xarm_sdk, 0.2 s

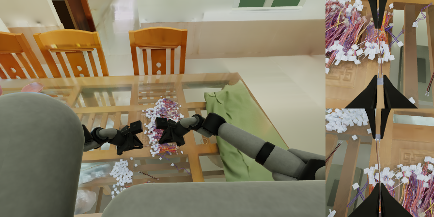R 429 59 65, -10 70 -71, 99 14 0, 1. L 413 148 62, 10 -70 -71, -99 -14 0, 8. Base. Camera 63 58 654, 69 -1 -73, -2 -100 0
right.set_servo_cartesian([428.7, 59.1, 64.9, 179.9, -44.7, 98.2])
right.set_gripper_position(12)
left.set_servo_cartesian([413.0, 147.9, 62.5, 179.6, -44.6, -81.5])
left.set_gripper_position(71)
base.move(0.0, 0.0, 0.0)

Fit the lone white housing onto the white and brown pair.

right.set_servo_cartesian([428.8, 59.1, 64.8, 179.8, -44.8, 98.3])
right.set_gripper_position(0)
left.set_servo_cartesian([413.2, 146.1, 63.6, 180.1, -44.9, -82.2])
left.set_gripper_position(0)
base.move(-0.1, 0.2, 0.0)
